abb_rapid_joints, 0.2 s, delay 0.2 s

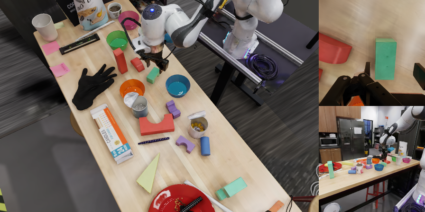R joints -2 5 -13 -131 1 136 -31, 505 -135 75, -1 -1 -100, -26 96 -1, 67. Camera 934 366 976, -31 -33 -89, -74 68 0
MoveAbsJ [-1.8,4.8,-13.0,-130.7,1.0,135.9,-31.2], vmax, fine, tool0;
g_MoveTo 67.2;

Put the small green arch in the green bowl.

MoveAbsJ [-2.3,5.3,-13.0,-130.0,2.1,136.1,-32.9], vmax, fine, tool0;
g_MoveTo 67.3;
